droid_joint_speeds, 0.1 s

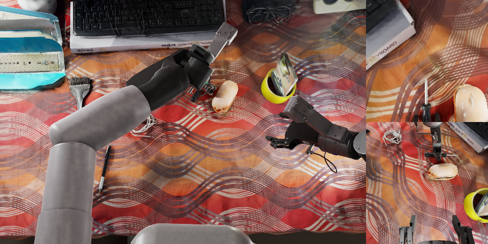R joints 33 94 -58 -122 59 22 24, 351 -221 145, 36 54 -76, 83 -56 0, 63. L joints -74 1 100 -52 -116 56 32, 508 -39 16, 14 -10 -99, -57 -82 0, 28. Camera 126 23 1100, 25 0 -97, -2 -100 0

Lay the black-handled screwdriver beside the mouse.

[0.00, 0.00, 0.00, 0.00, 0.00, 0.00, 0.00, 0.08, -0.02, -0.01, 0.05, 0.01, -0.02, -0.01, -0.02, 0.60]
